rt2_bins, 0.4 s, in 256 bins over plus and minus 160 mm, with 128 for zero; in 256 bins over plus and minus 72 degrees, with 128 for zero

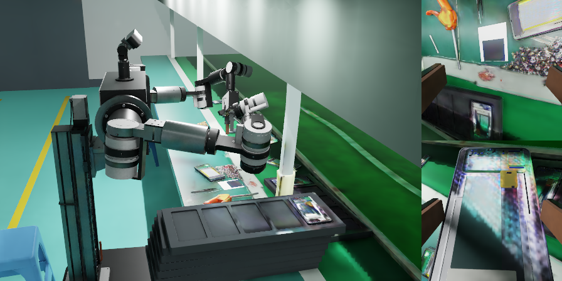R 538 -31 243, 47 65 -60, 55 -74 -38, 73. L 441 157 214, -9 -47 -88, -7 88 -47, 74. Camera 84 -1769 878, 13 93 -34, 99 -14 0

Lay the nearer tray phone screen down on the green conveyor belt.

0 128 128 128 128 128 128 56 155 108 139 124 85 103 0
